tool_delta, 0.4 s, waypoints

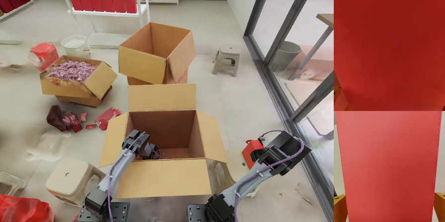R 536 883 393, -5 96 26, 99 2 12, 92. L -142 1186 437, -1 100 -3, 84 0 -54, 73. Camera 815, -1 77 64, 100 1 0

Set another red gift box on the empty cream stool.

R500500500500500500501 L502501502500501500484
